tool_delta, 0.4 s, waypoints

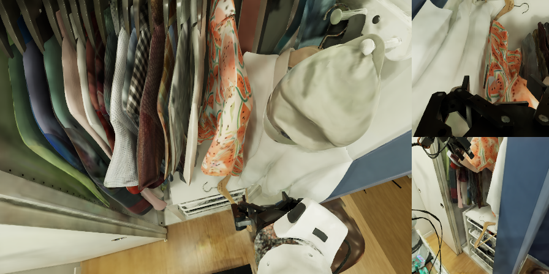R 140 467 93, 13 79 59, -98 20 -4, 88. Camera 1036, 0 88 48, 100 -1 0

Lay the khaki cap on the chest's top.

R423408365473495484500
